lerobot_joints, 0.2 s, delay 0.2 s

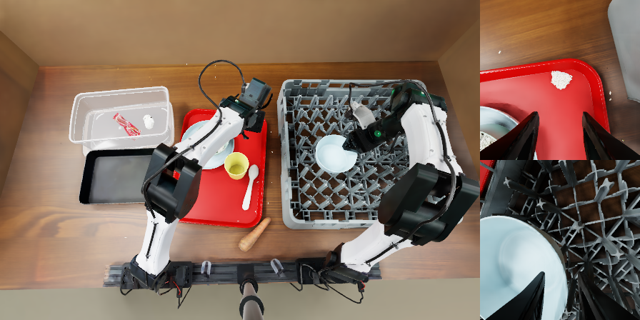R joints -22 109 90 -72 -19 -51, 348 -326 140, 10 33 -94, 49 -84 -24, 33. L joints -32 130 106 -41 -9 -15, 466 -29 90, 44 -11 -89, -27 -96 -2, 42. Camera 34 8 862, 35 -1 -94, -3 -100 0
{"right_j1.pos": -22.1, "right_j2.pos": 108.9, "right_j3.pos": 89.5, "right_j4.pos": -71.5, "right_j5.pos": -19.0, "right_j6.pos": -50.8, "right_grip.pos": 35, "left_j1.pos": -32.4, "left_j2.pos": 130.0, "left_j3.pos": 106.4, "left_j4.pos": -41.2, "left_j5.pos": -8.9, "left_j6.pos": -14.9, "left_grip.pos": 44}

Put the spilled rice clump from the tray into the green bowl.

{"right_j1.pos": -22.1, "right_j2.pos": 108.9, "right_j3.pos": 89.5, "right_j4.pos": -71.5, "right_j5.pos": -19.0, "right_j6.pos": -50.8, "right_grip.pos": 36, "left_j1.pos": -31.6, "left_j2.pos": 138.9, "left_j3.pos": 112.5, "left_j4.pos": -38.3, "left_j5.pos": -8.3, "left_j6.pos": -14.8, "left_grip.pos": 49}
